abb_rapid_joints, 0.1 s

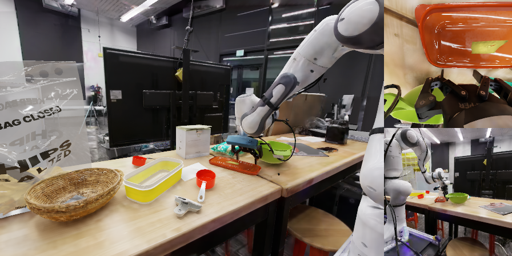R joints 1 0 -13 -138 -25 145 78, 501 -147 5, 8 -28 -96, 95 32 -1, 88. Camera -25 579 323, 80 -58 -18, -58 -81 3
MoveAbsJ [0.9,-0.2,-13.1,-138.3,-24.8,145.0,78.0], vmax, fine, tool0;
g_MoveTo 87.9;

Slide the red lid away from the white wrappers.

MoveAbsJ [0.8,-0.8,-13.1,-139.0,-25.1,145.3,78.7], vmax, fine, tool0;
g_MoveTo 88.0;
